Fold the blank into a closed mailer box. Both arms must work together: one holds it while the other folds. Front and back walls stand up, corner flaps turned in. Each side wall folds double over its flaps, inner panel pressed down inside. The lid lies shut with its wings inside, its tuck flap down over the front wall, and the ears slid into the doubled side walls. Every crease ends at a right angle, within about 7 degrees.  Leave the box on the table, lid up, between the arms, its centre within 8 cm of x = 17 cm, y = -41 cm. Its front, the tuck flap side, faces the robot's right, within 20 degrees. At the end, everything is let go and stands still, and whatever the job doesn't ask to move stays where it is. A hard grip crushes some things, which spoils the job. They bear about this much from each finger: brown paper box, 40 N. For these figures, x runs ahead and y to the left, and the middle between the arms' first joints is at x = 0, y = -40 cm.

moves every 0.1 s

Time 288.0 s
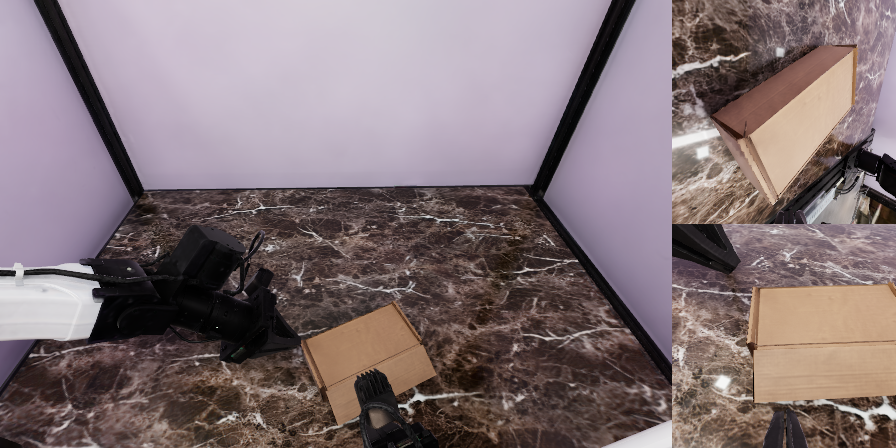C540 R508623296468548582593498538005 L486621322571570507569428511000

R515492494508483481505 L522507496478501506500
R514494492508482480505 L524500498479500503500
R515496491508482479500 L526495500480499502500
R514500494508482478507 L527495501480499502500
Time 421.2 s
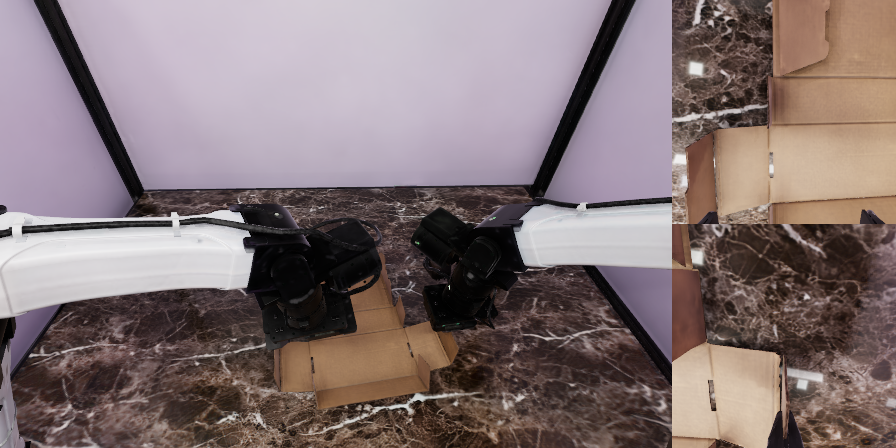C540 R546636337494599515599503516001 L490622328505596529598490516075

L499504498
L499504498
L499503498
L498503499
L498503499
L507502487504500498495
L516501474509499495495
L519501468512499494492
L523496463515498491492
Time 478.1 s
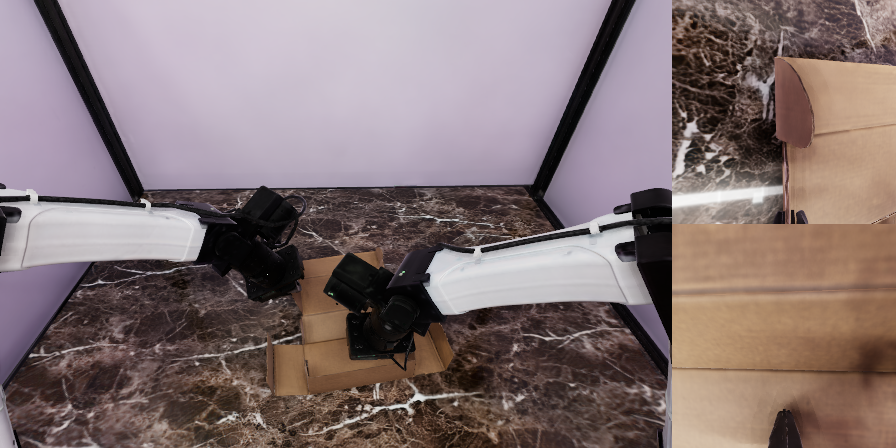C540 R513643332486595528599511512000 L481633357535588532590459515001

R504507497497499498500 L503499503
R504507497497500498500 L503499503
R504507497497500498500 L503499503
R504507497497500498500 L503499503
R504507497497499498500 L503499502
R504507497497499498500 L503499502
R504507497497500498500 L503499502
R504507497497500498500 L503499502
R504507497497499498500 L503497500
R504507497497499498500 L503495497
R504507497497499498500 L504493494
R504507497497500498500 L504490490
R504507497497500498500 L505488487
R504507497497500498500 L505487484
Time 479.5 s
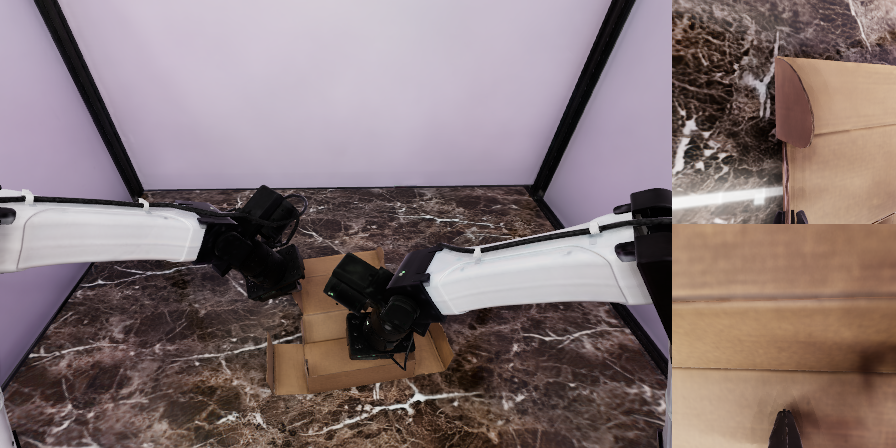C540 R513643333486595528599511512000 L481631357535588533590459514001

R504507497497499498500 L504490485
R504507496497499498500 L503493485
R504507496497499498500 L502496486
R504507495496499498500 L501497486
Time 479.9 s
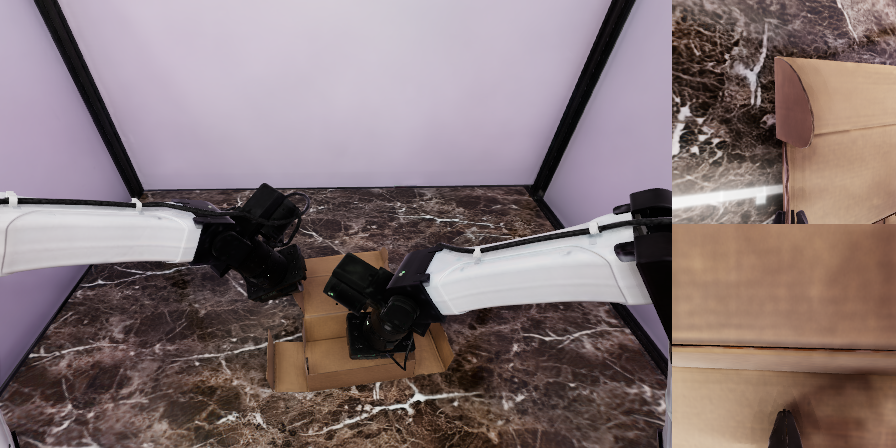C540 R513643333486595529599511511000 L482629354535588533591459512001

R503507495496499498500 L501498485
R503507495496499498500 L500499484498498498500
R503507495496499498500 L500500486498498498500
R503507495496499498500 L500501488498498498500
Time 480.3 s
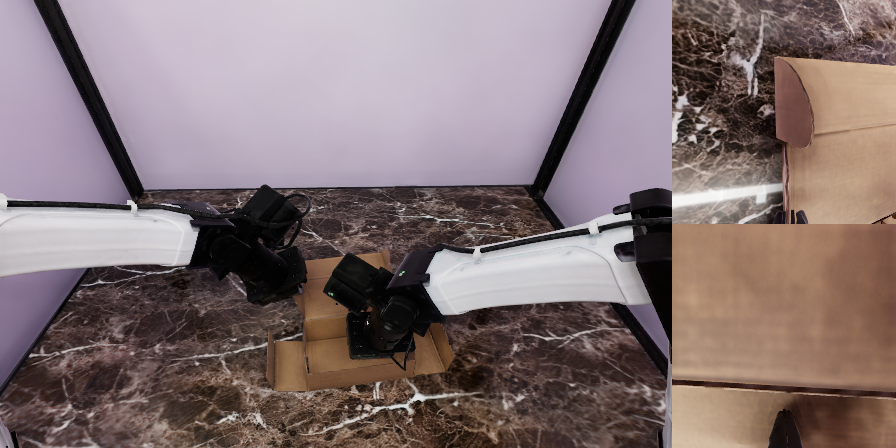C540 R513643333486595529599511511000 L483628352535588533591459511001

R503507495496499499500 L499501490498498499500
R503507495496499498500 L499501491498497499500
R503507495496499498500 L499501491498498499500
R503507495496499498500 L499501491498497498500
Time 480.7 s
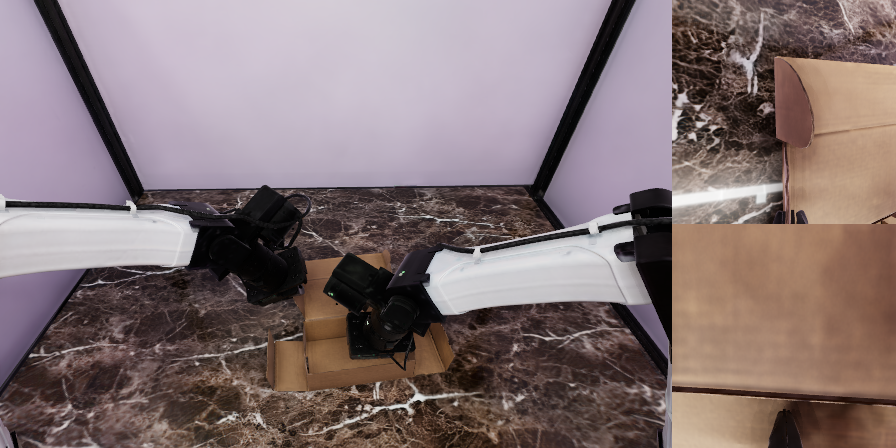C540 R513643333486595529599511511000 L483628352535588533591459511001

R503507495496499499500 L499502492498498499500
R503507495496499499500 L499502495499498499500
R503507495496499498500 L498502499
R503507495496499498500 L498502501
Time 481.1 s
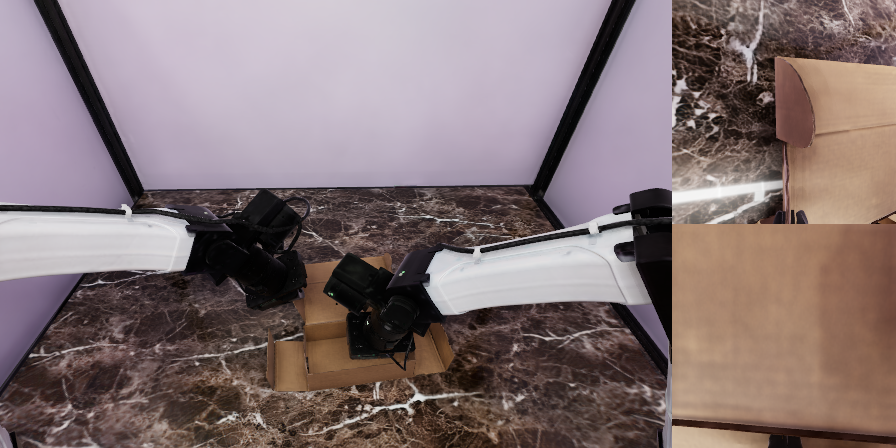C540 R513643333486595529599511511000 L483628350536587533590458512001

R503507495496499498500 L498502501
R503507495496499498500 L498502501
R503507495496499498500 L499502501
R503507495496499499500 L499502501
R503507495496499498500 L499502501
R503507495496499498500 L499502501
R503507495496499498500 L499502501
R503507495496499499500 L499501501
R503507495496499498500 L499502500
R503507495496499498500 L499502499
R503507495496499499500 L499503498
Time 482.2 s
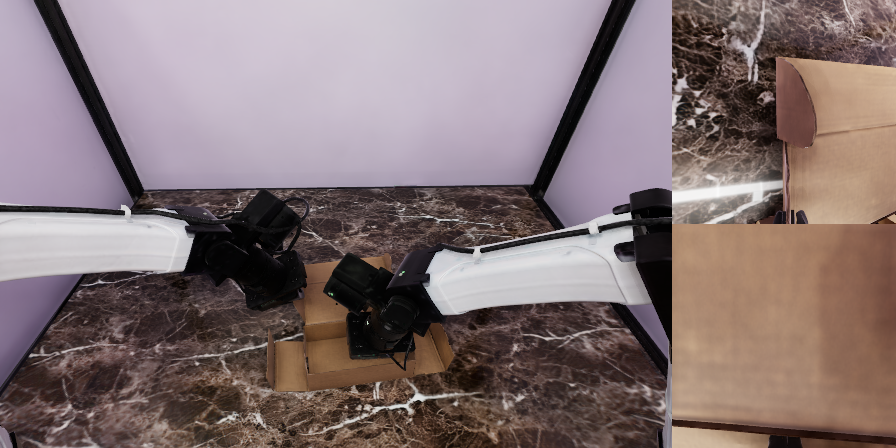C540 R513643333486595529599511511000 L483628350536587533590458513001

R503507495496499499500 L499503497
R503507495496499498500 L499503498
R503507495496499498500 L499503498
R503507495496499498500 L499503498
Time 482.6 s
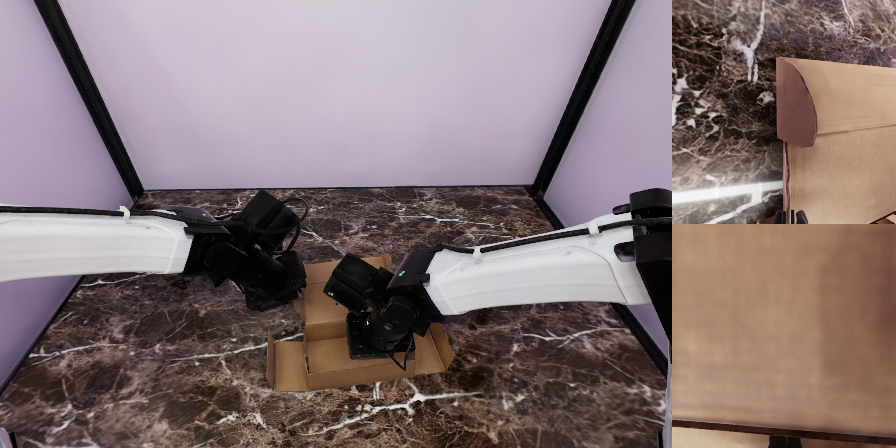C540 R513643333486595529599511511000 L483628350537587533589457513001

R503507495496499498500 L499503498
R503507495496499498500 L499503498
R503507495496499498500 L500503498
R503507495496499499500 L499503498
R503507495496499498500 L499503498
R503507495496499498500 L499503498
R503507495496499498500 L499503498
R503507495496499498500 L499503498
R503507495496499498500 L499503498
R503507495496499498500 L499502498
R503507495496499499500 L499502499
R503507495496499499500 L499502499
R503507495496499498500 L500502499
R503507495496499498500 L500502498
R503507495496499499500 L500502497
R503507495496499498500 L499502498
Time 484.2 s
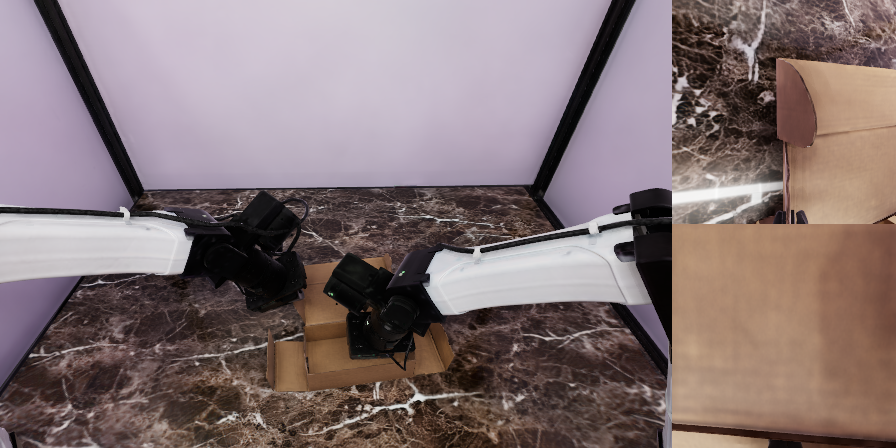C540 R513643333486595529599511511000 L483628349536587534590458513001

R503507495496499498500 L500502497
R503507495496499498500 L500502497
R503507495496499498500 L499502498
R503507495496499498500
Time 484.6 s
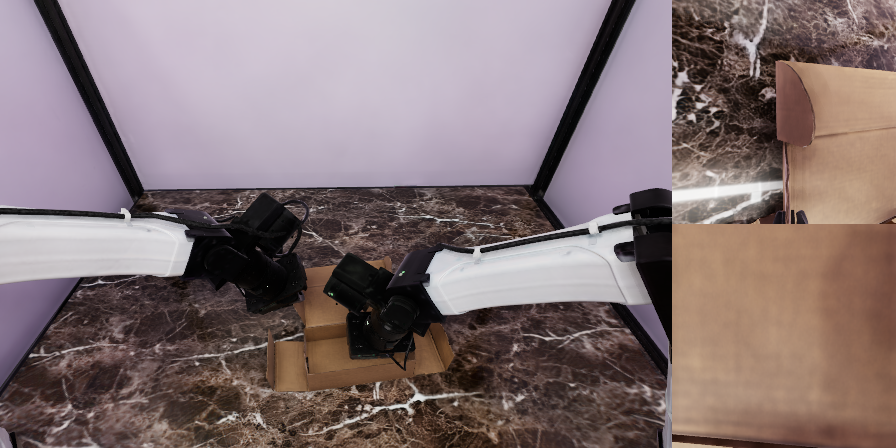C540 R513643333486595529599511511000 L483628349536587533590458514001

R503507495496499499500
R503507495496499498500
R503507495496499498500
R503507495496499498500
R503507495496499498500
R503507495496499499500
R503507495496499499500
R503507495496499498500
R503507495496499498500
R503507495496499498500
R503507495496499498500 L500500500500501500514
R503507495496499499500 L500500500500501500505
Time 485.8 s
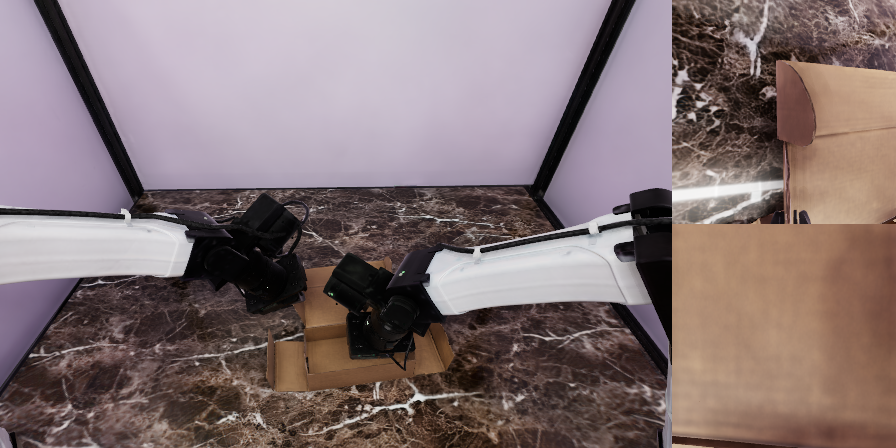C540 R513643333486595529599511511000 L483629348536587533590458514007

R503507495496499498500
R503507495496499498500 L500498502
R503507495496499498500 L500498502
R503507495496499498500 L500498502
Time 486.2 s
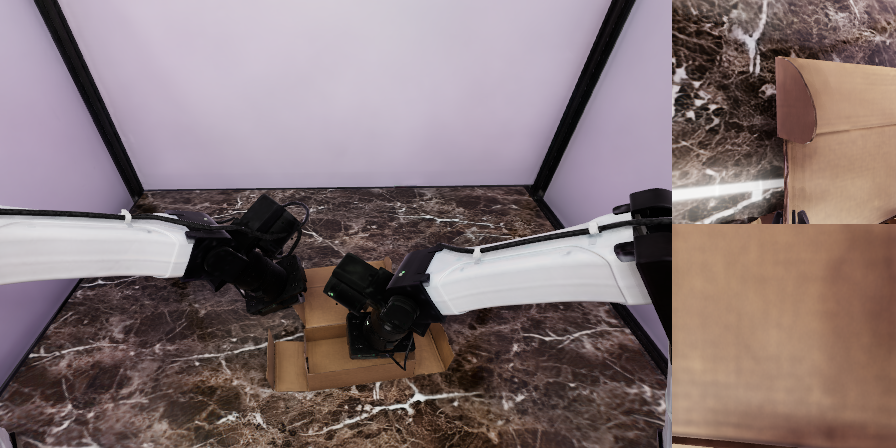C540 R513643333486595529599511511000 L483629348536587532590458513003

R503507495496499498500 L499498502
R503507495496499498500 L499498502
R503507495496499499500 L500498501
R503507495496499499500 L500499501
R503507495496499498500
R503507495496499498500 L500498501
R503507495496499498500
R503507495496499499500
R503507495496499499500
R503507495496499498500
R503507495496499498500
R503507495496499498500
R503507495496499498500
R503507495496499498500
R503507495496499498500
R503507495496499498500
R503507495496499498500 L500499501500499500505
R503507495496499498500 L500499501500499500505
R503507495496499498500 L500499501500499500505
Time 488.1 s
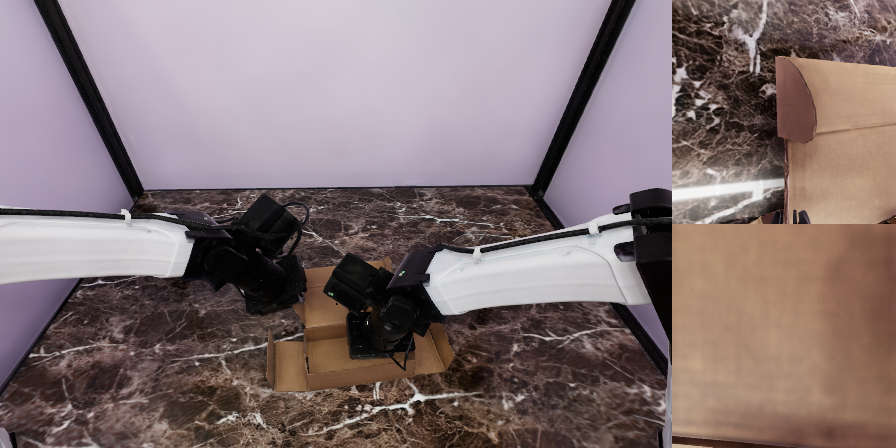C540 R513643333486595529599511511000 L483629348536587532590458513004

R503507495496499498500
R503507495496499498500
R503507495496499498500
R503507495496499498500
R503507495496499498500
R503507495496499498500
R503507495496499498500
R503507495496499498500
R503507495496499498500 L500500501500500500506
R503507495496499498500 L500500501500500500506
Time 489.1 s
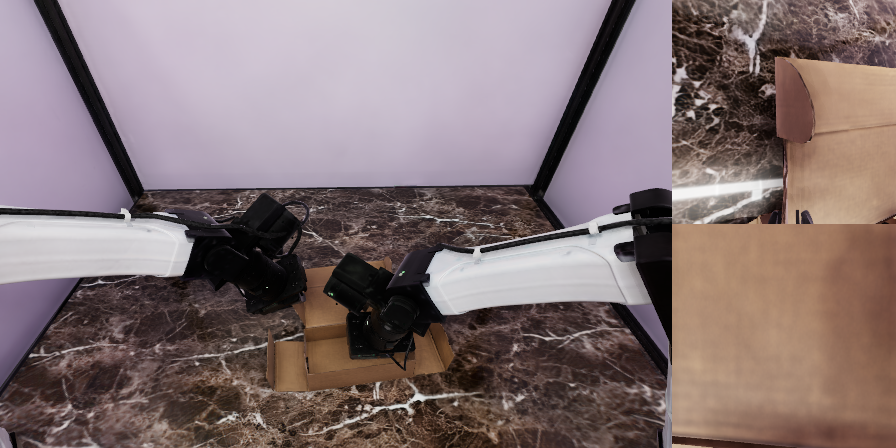C540 R513643333486595529599511511000 L483628348536587532590458513008

R503507495496499499500
R503507495496499498500
R503507495496499498500
R503507495496499498500
R503507495496499498500 L500501499500500500507
R503507495496499498500 L500501499500500500507
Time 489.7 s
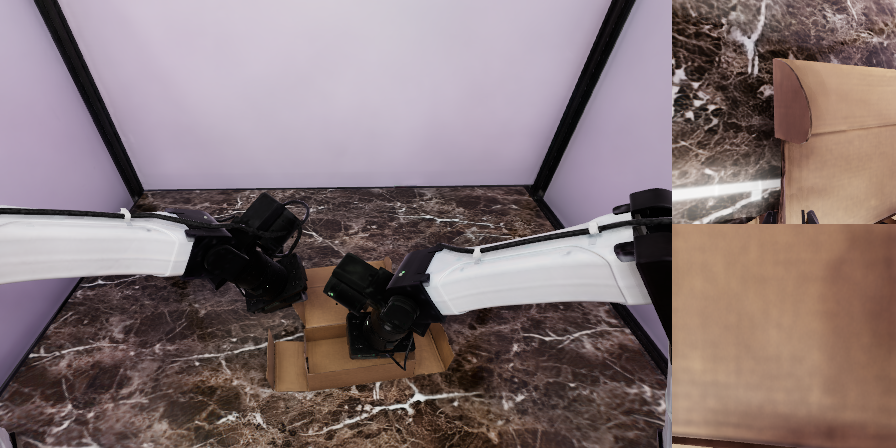C540 R513643333486595529599511511000 L483628348537587532590458513014

R503507495496499498500
R503507495496499498500
R503507495496499498500
R503507495496499498500
R503507495496499498500
R503507495496499498500
R503507495496499498500
R503507495496499498500
R503507495496499498500
R503507495496499498500
R503507495496499498500
R503507495496499498500
R503507495496499498500
R503507495496499498500
R503507495496499498500
R503507495496499498500
R503507495496499498500
R503507495496499498500 L498496500500501500500
R503507495496499498500 L496490500500502500500
R503507495496499498500 L495485500500503499506
R503507495496499498500 L494480500500504499506
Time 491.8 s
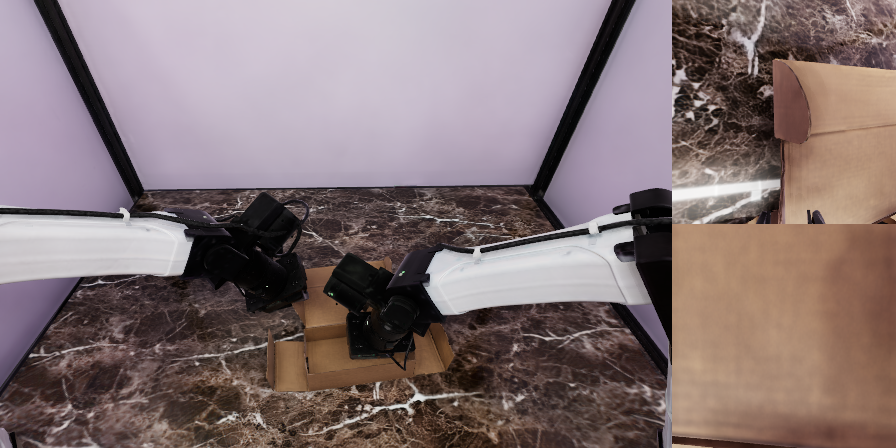C540 R513643333486595529599511511000 L483628348537587533590457513020

R503507495496499498500 L498479500500504497507
R503507495496499498500 L502481501500503497500
R503507495496499498500 L508483500500503496506
R503507495496499498500 L510484500500503495500
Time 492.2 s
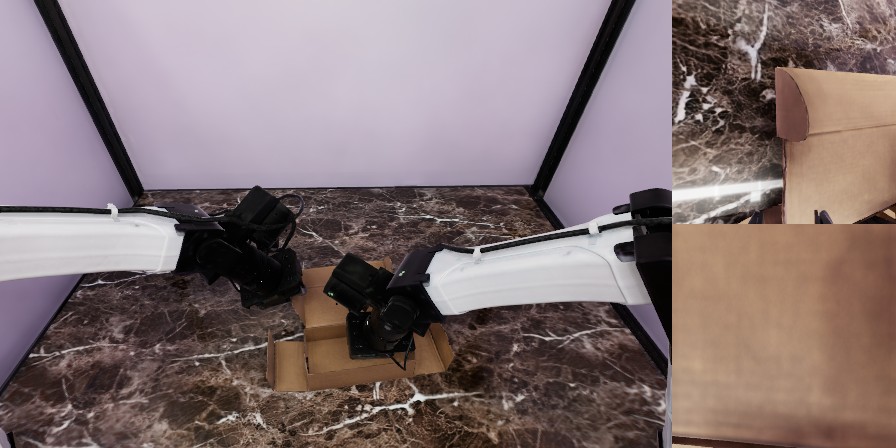C540 R513643333486595529599511511000 L482626349537587533589457513027

R503507495496499498500 L512484500500503495500
R503507495496499498500 L513485501500503496500
R503507495496499498500 L513484501500503496500
R503507495496499498500 L513486502500503496500
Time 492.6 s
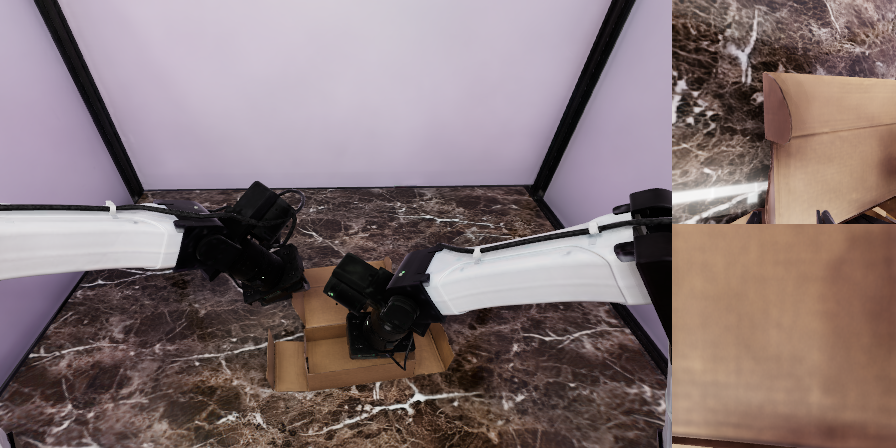C540 R513643333486595529599511511000 L483623350539586534588455512028

R503507495496499498500 L511490500499503497500
R503507495496499498500 L511493498499503498500
R503507495496499498500 L511493498499503498500
R503507495496499498500 L512494498498502498500
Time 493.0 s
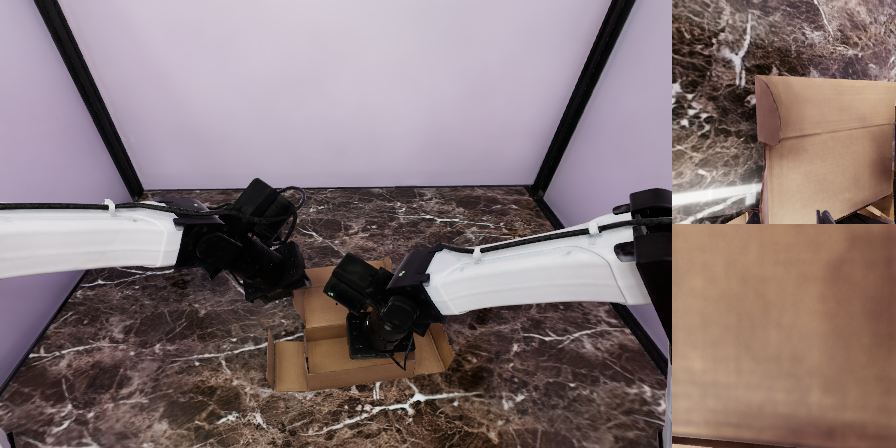C540 R513643333486595529599511511000 L484622350540585534588454512028

R503507495496499498500 L511495498498502499500
R503507495496499498500 L511495498498502499500
R503507495496499498500 L509498498498502499500
R503507495496499498500 L507500497498502500500
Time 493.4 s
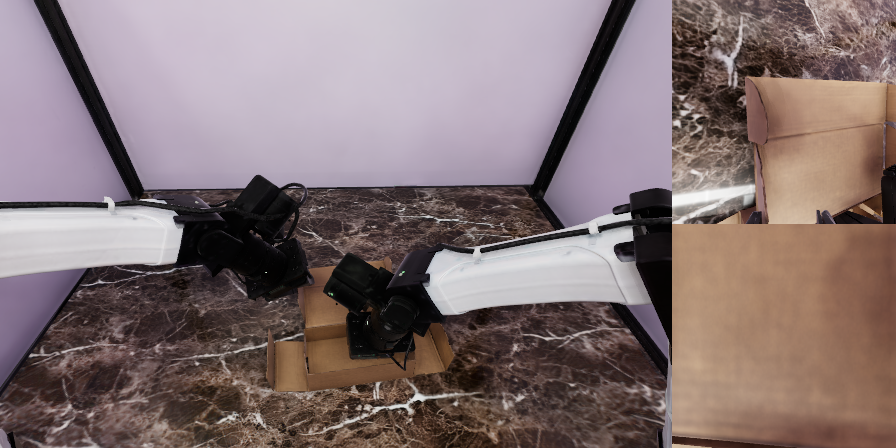C540 R513643333486595529599511511000 L485621350541584535588453512028

R503507495496499498500 L507500497498502500500
R503507495496499498500 L507501497498502500500
R503507495496499498500 L506501497498502500500
R503507495496499498500 L504500498
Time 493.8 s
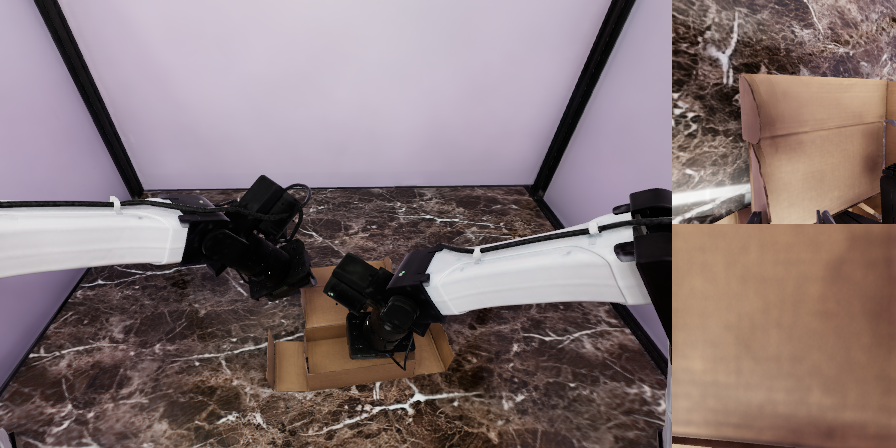C540 R513643333486595529599511511000 L486621350541585534588454511028

R503507495496499498500 L502499498
R503507495496499498500
R503507495496499499500
R503507495496499498500
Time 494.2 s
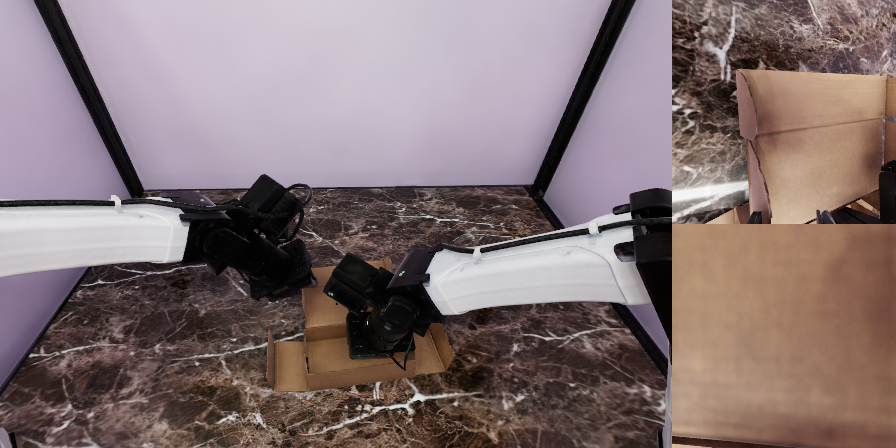C540 R513643333486595529599511511000 L487621350541585532588454511028

R503507495496499498500
R503507495496499498500
R503507495496499498500
R503507495496499498500 L501500501
R503507495496499498500 L502500501
R503507495496499498500 L502500501
R503507495496499498500 L502500501
R503507495496499498500 L502500501
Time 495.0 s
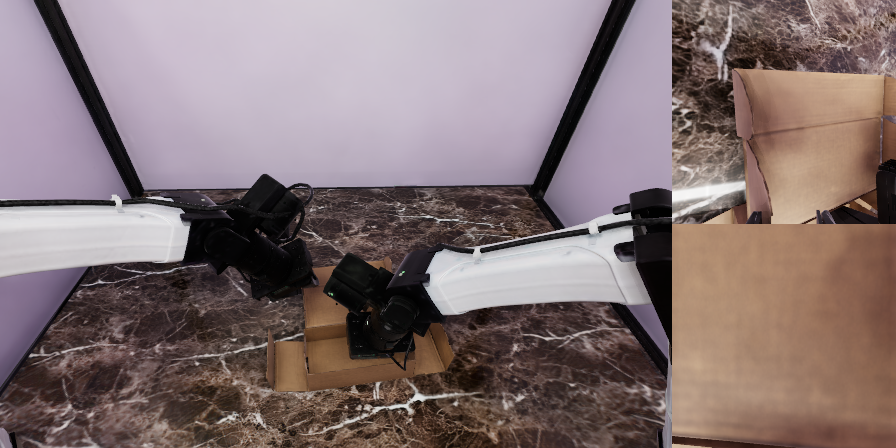C540 R513643333486595529599511511000 L487621350541585532588453511028

R503507495496499498500 L502501501
R503507495496499499500
R503507495496499498500
R503507495496499498500
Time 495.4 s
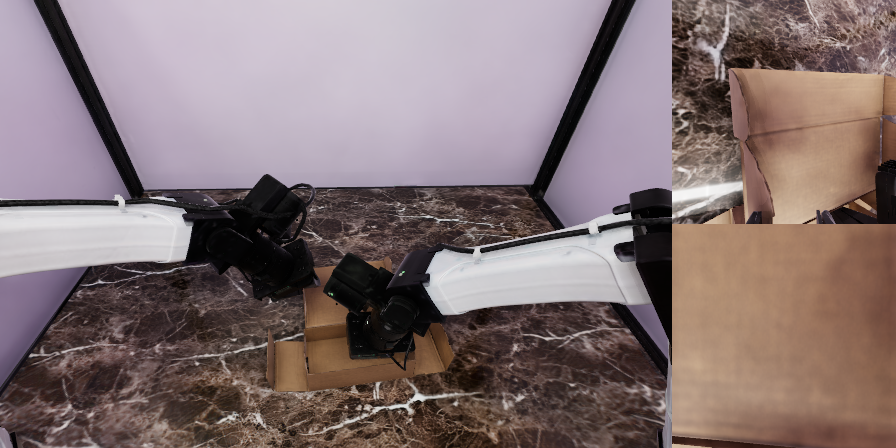C540 R513643333486595529599511511000 L488621350541585532588453511028

R503507495496499498500
R503507495496499498500 L497499500
R503507495496499498500 L494497499
R503507495496499498500 L488488495
R503507495496499498500 L482478491
R503507495496499498500 L471474482501498503506
R503507495496499498500 L464471475503497505506
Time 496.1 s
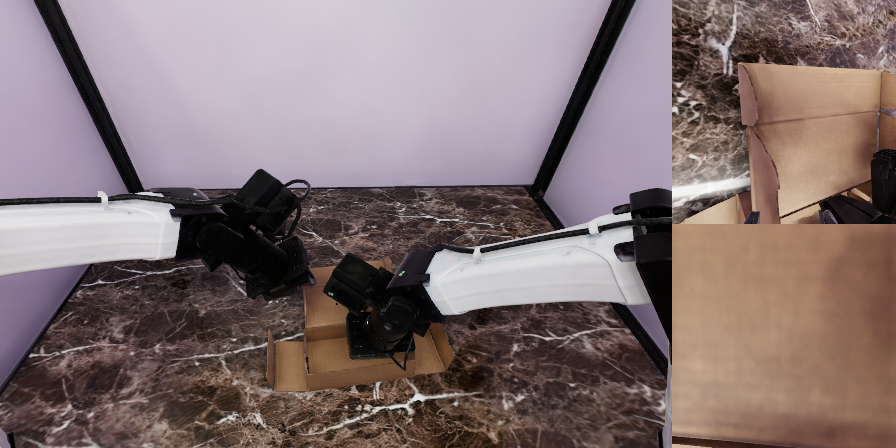C540 R513643333486595529599511511000 L485617347541585532588454511031

R503507495496499498500 L462487466504496509510
R503507495496499498500 L463509461503496514507
R503507495496499498500 L468524460501496516505
R503507495496499498500 L472526469501496515500
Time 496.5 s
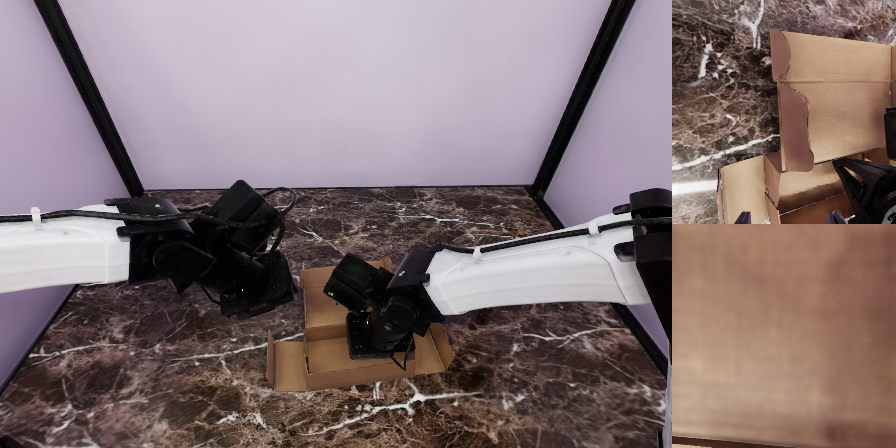C540 R513643333486595529599511511000 L479616336534588534592461509040

R503507495496499498500 L475520477502495513500
R503507495496499498500 L478513482503495511500
R503507495496499498500 L482509484504495509500
R503507495496499498500 L483507489503495507500
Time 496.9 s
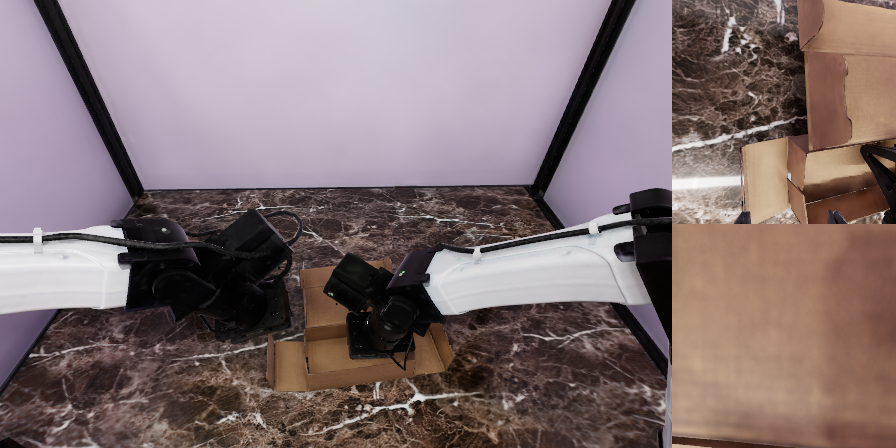C540 R513643333486595529599511511000 L477620330526590535594468510040

R503507495496499498500 L482508491503495507500
R503507495496499498500 L482507493503496507500
R503507495496499498500 L483508491503497507500
R503507495496499498500 L483507491502497507500
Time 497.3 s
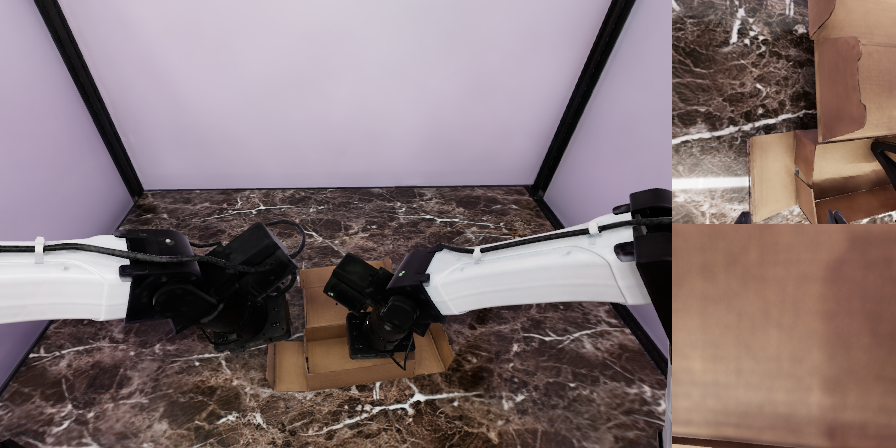C540 R513643333486595529599511511000 L476621327523590537595472510040

R503507495496499498500 L483507491502497507500
R503507495496499498500 L483507491502497507500
R503507495496499498500 L483507493502497506500
R503507495496499498500 L483507495502497505500
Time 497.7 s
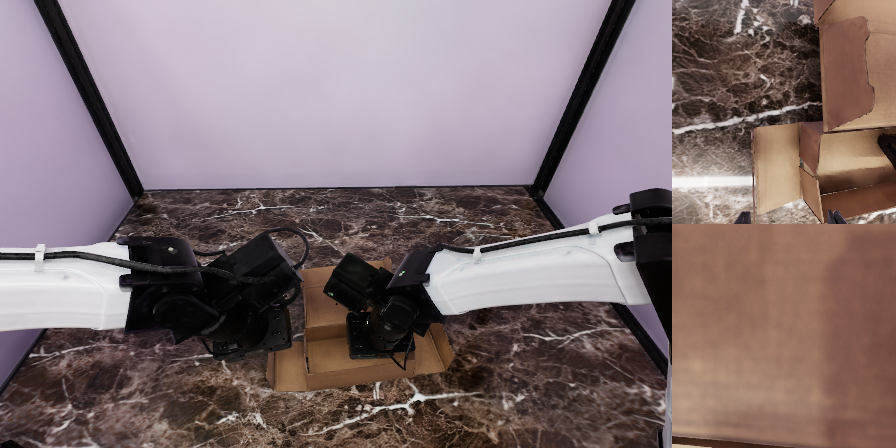C540 R513643333486595529599511511000 L476622325521591537596474510040

R503507495496499498500 L483505498502497505500
R503507495496499498500 L484504499502497504500
R503507495496499498500 L486503499502498504500
R503507495496499498500 L486503499502498504500
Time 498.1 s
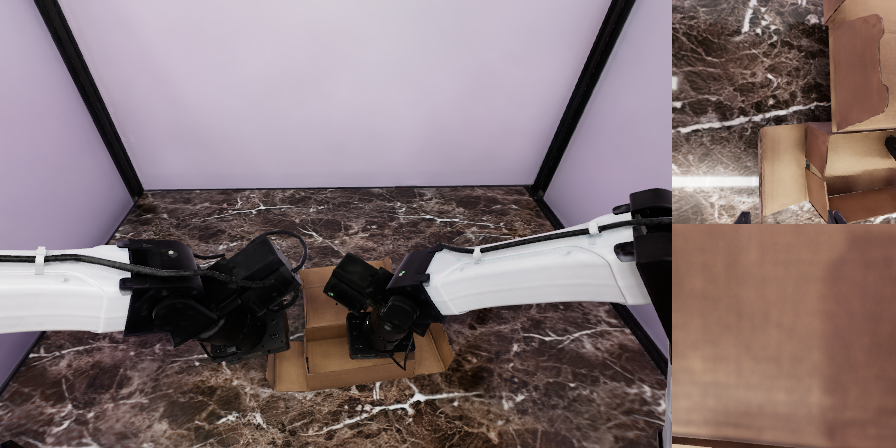C540 R513643333486595529599511511000 L474623325519591538596475512040

R503507495496499498500 L488502499502498503500
R503507495496499498500 L492500500
R503507495496499498500 L496500501
R503507495496499498500
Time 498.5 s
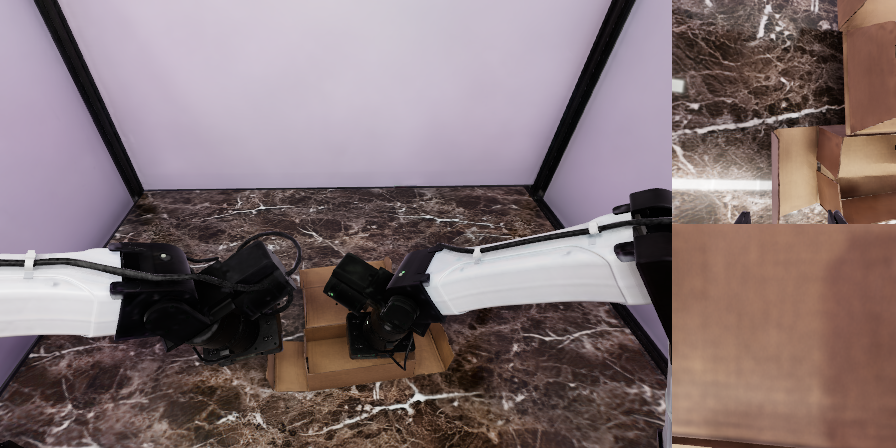C540 R513643333486595529599511511000 L472623325516590540596477513040

R503507495496499498500
R503507495496499498500
R503507495496499498500
R503507495496499498500
R503501497496499498500
R503494498496498498500
R503480495489497500500
R503467491482496501500
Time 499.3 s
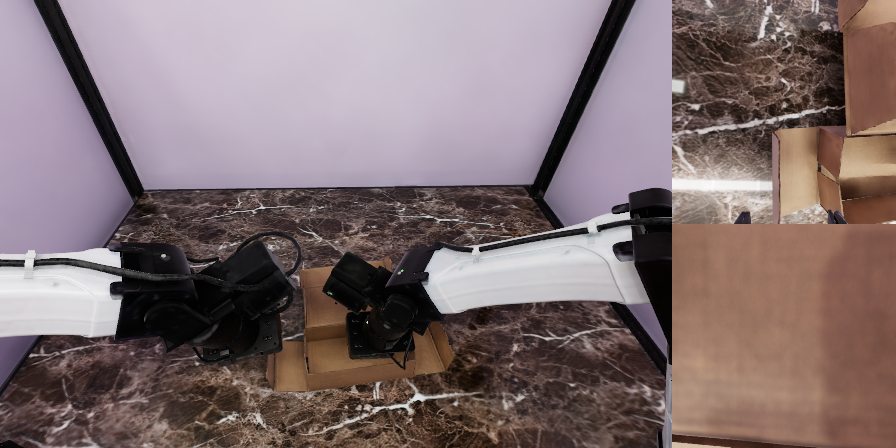C540 R513643332487596526599511511000 L471623325516590540597477513040

R503463488478495501507
R504462489479495502507
R506469485480495501510
R508475481479494500507
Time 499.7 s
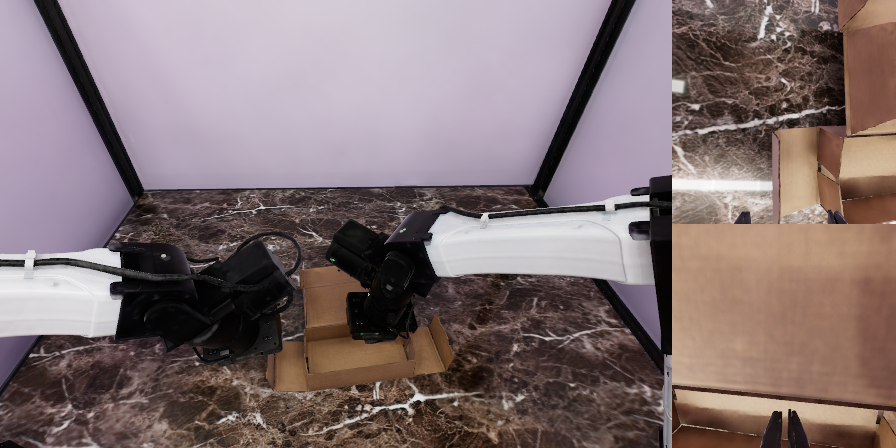C540 R513635332484598510598515510008 L471623325516590540597477513040

R507480483488472499514
R504482488497451500510
R504483491504433501515
R501483494508423502509
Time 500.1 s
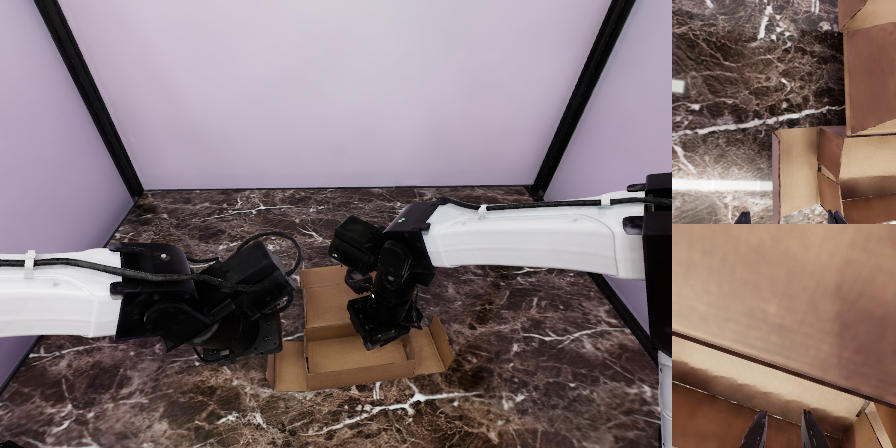C540 R514634329486599500588513546025 L471623325516590540597477513040

R500483497510419503512
R499483498511417504507
R498483499512415504511
R498483499512415504507
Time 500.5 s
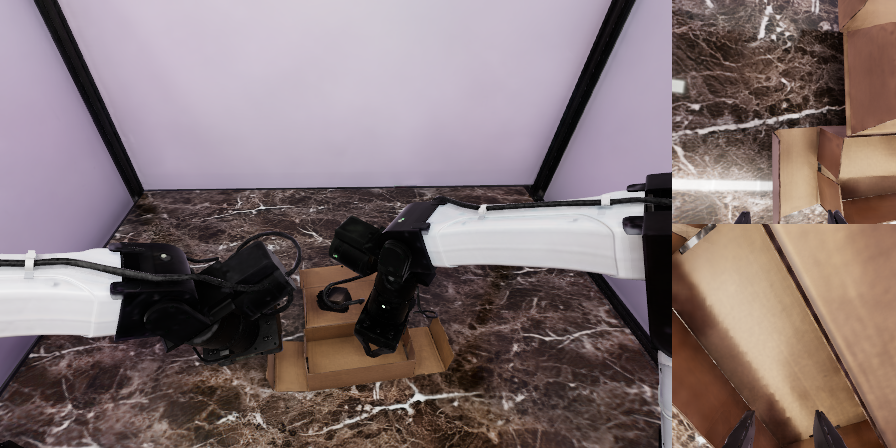C540 R515635328486599498532506594038 L471623325516590540597477513040

R499487499509436504507
R500490499505459503500
R501492499502478503500
R502494499500488503500
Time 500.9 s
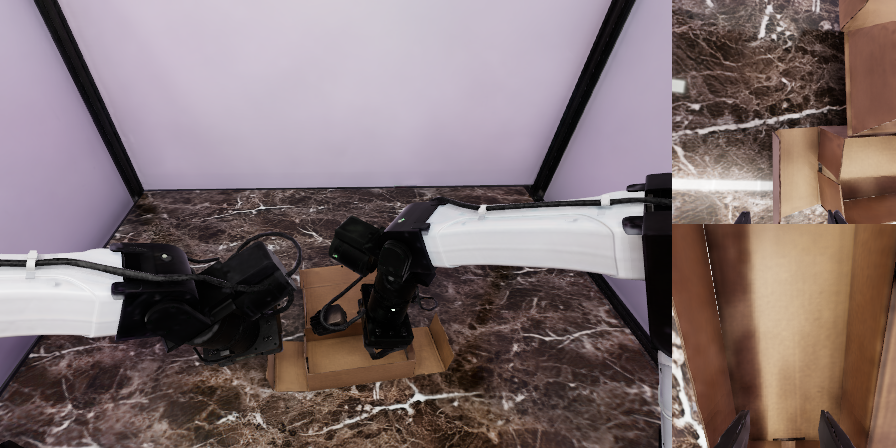C540 R515635328486599498492501600042 L471623325516590540597477513040

R503497499499493503500
R503497499499495503500
R501495500499496503500
R500492499499497503510
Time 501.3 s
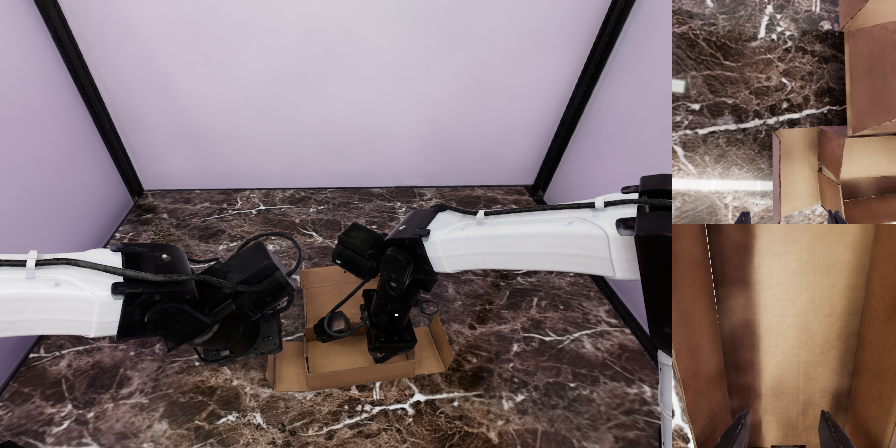C540 R516637328486599498489501599044 L471623325516590540597477513040

R499490500499498503510
R499490499499498503510
R500490499498498503500
R501490498498498502500
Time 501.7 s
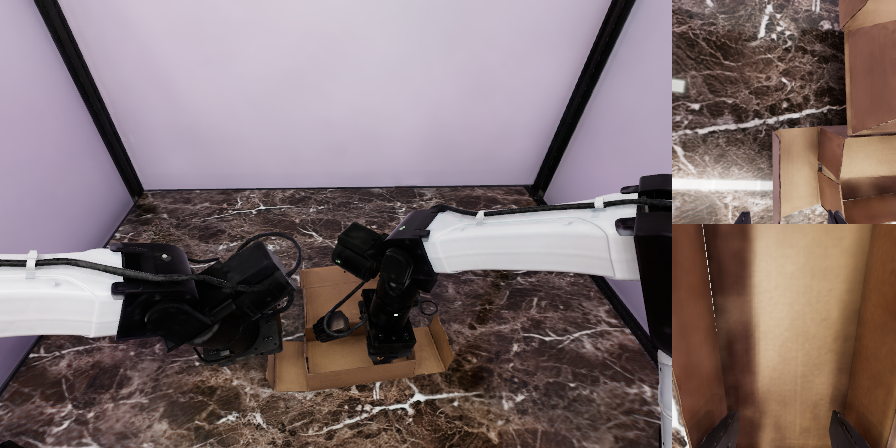C540 R516638328485599498489500599055 L472623325516590540597477513040

R501489498498498502500
R500489498498498502500
R500490498
R499490498
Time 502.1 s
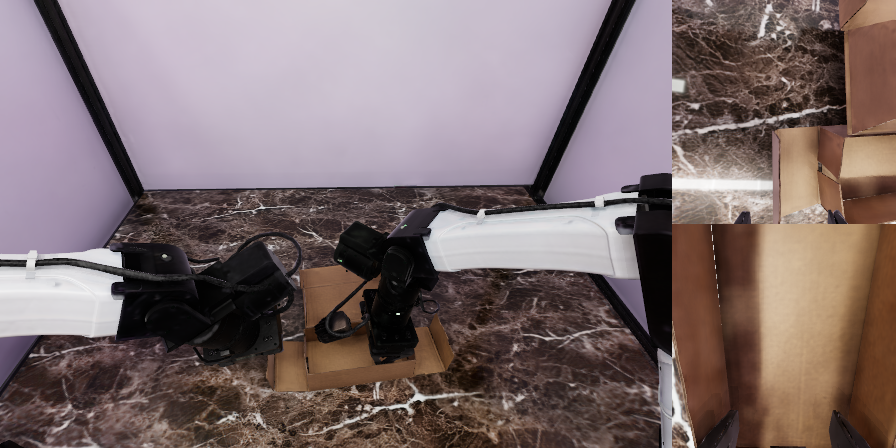C540 R516638328486599496487502599055 L472623325516590540597477513040

R498490500
R497490501
R497491502
R497492502
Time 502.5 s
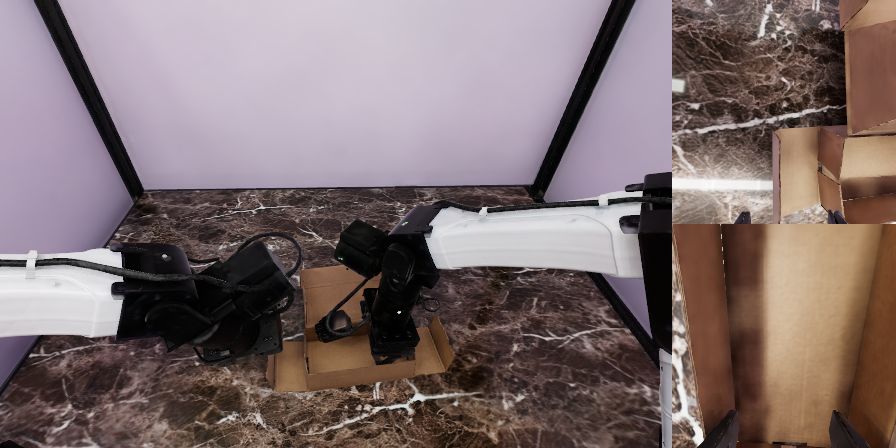C540 R516636327485599495487503599055 L472623325516590540597477513040

R498495502502501502505
R499498502501501501505
hold
R500502501
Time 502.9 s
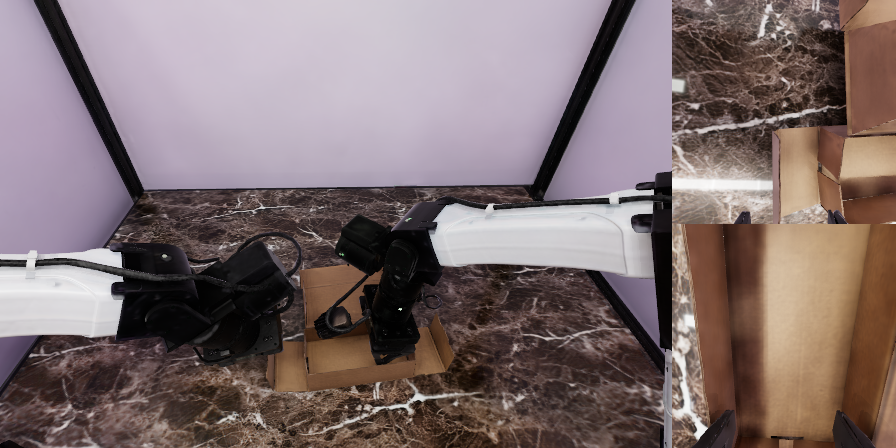C540 R516634328483599496487502599059 L472623325516590540597477513040

R500503501
R500503501
R500503501
R500503501
R500503500
R500503500
R501503500
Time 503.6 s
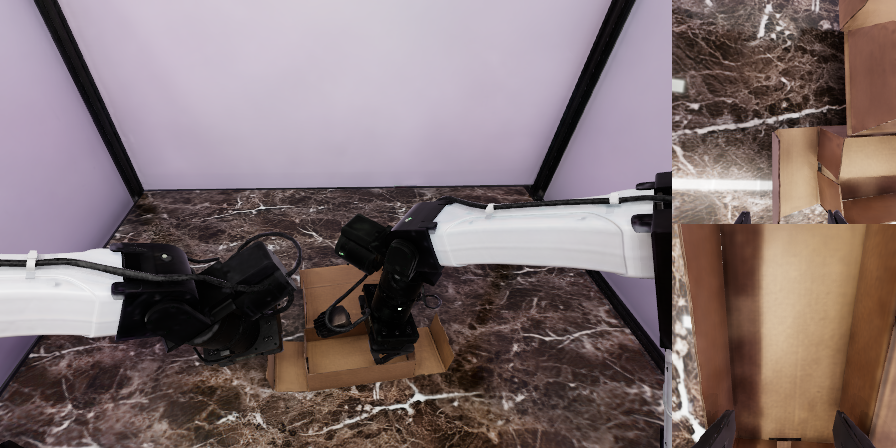C540 R515634328483598497487501599059 L472623325516590540597477513040

R501502499
R501503499
R502503499
R502502499
R501502499
R501502499
R502503499
R501502499
R501502499
R501502499
R501502499
R501502499
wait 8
R500501500500500500505
